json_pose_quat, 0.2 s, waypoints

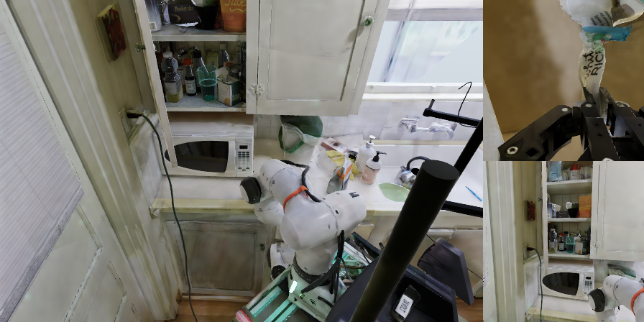R 168 -190 -430, 11 -50 -86, -41 76 -50, 12. Camera -235 494 940, 60 -51 -62, -65 -76 0
{"arm": {"position": [0.168, -0.190, -0.430], "rotation": [0.002, 0.219, -0.939, 0.267], "gripper": 0.012}}

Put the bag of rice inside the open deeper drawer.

{"arm": {"position": [0.167, -0.190, -0.428], "rotation": [0.002, 0.218, -0.938, 0.269], "gripper": 0.000}}
